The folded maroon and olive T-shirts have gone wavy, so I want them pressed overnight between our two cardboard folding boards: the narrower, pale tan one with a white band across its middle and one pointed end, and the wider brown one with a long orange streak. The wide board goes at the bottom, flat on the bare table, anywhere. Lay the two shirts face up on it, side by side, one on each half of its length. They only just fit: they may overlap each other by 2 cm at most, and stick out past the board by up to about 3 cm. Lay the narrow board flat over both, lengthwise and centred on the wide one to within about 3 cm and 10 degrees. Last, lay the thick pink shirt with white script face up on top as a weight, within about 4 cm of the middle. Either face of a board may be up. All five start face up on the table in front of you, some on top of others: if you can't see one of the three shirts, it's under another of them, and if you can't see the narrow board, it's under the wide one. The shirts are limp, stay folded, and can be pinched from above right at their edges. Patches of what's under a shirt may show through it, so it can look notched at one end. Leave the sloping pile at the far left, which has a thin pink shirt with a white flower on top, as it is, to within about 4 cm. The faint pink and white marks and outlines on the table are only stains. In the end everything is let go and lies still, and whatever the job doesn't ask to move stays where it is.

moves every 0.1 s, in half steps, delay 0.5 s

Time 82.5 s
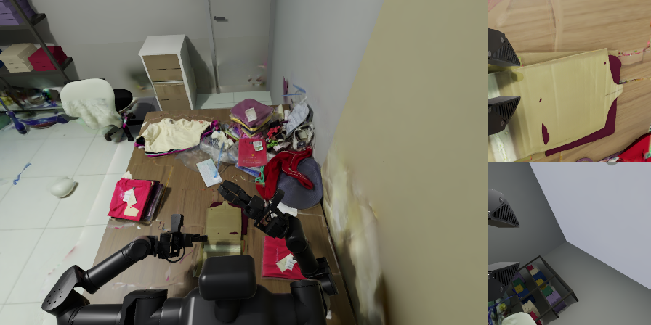C551 R477685375419467549528552581045e569765296 L443778358537584540593469479039e353716277

R642612499489538462500e492494396
R638614490485534462500e493488399
R628610477482530463500e492482405
R622604467479528466500e490478413
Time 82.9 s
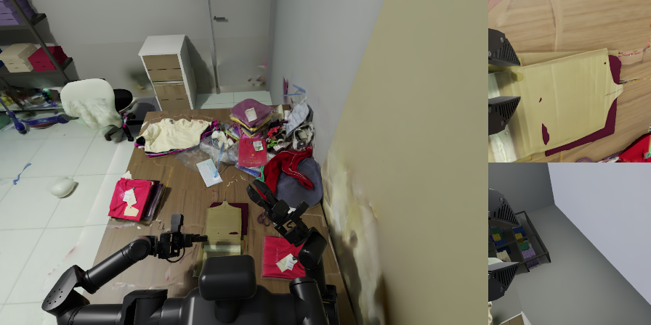C551 R506697382433470568558535573045e567770275 L443778358537584540593469479039e353716277

R612594460478526467500e490476422
R599580459480522473500e491476431
R583566460482518478500e492478443
R566554463484514482500e494480457
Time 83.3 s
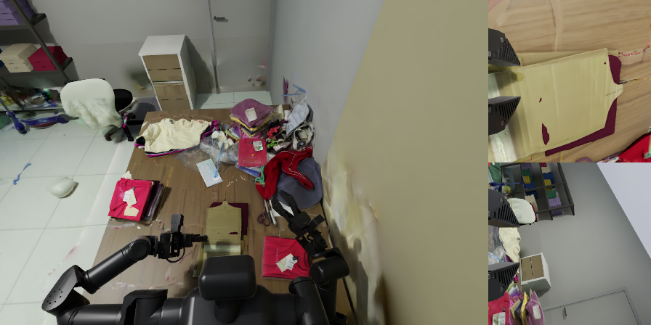C551 R533719381446492584582520554045e566769256 L443778358537584540593469479039e353716277

R548538470487510485500e497486470
R529522481491506491500e500492482
R512508493e501496494
hold
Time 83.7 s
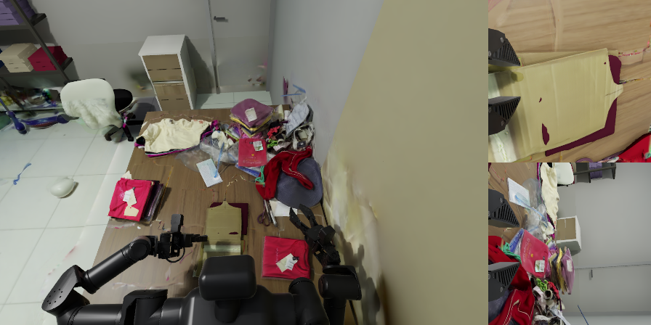C551 R554736374461514591592508538045e564765242 L443778358537584540593469479039e353716277

hold
hold
hold
L507498503499500497500e501504503
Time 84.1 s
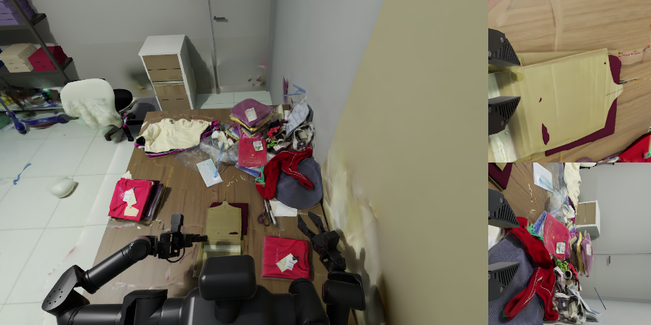C551 R563742369468524592595502532045e563763236 L443778358537584540593469479039e353716277

L523494511500496491500e505518509
L548490521498492481500e511538519
L572486525494490475500e519554534
L595482529491488472500e531564552
L618478527488490470500e543566569
L641478516485496471500e554562586
